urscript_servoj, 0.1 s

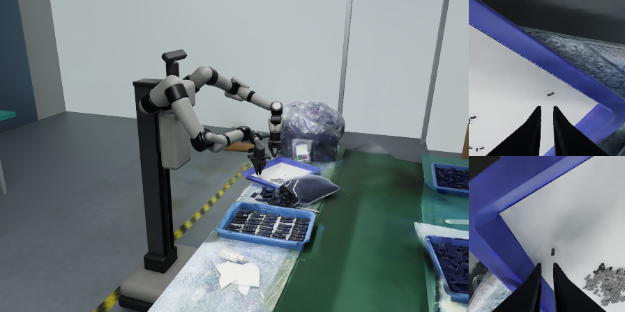R joints -32 3 -71 -91 -58 37 -90, 371 129 45, -1 -1 -100, 80 60 -2, 11. L joints -36 63 -41 -90 -59 -62 -49, 403 323 76, 0 1 -100, -17 99 1, 11. Camera 906 -1720 836, -32 88 -34, 94 34 0
servoj([-0.5532, 0.0516, -1.2313, -1.5955, -1.0128, 0.6482, -1.5656]) # right
rq_move(225) # right
servoj([-0.6307, 1.0952, -0.7098, -1.5697, -1.0384, -1.0888, -0.8521]) # left
rq_move(225) # left

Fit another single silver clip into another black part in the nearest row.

servoj([-0.5330, 0.0219, -1.2294, -1.5459, -1.0113, 0.6655, -1.5300]) # right
rq_move(221) # right
servoj([-0.6368, 1.0839, -0.7078, -1.5569, -1.0330, -1.0993, -0.8588]) # left
rq_move(221) # left
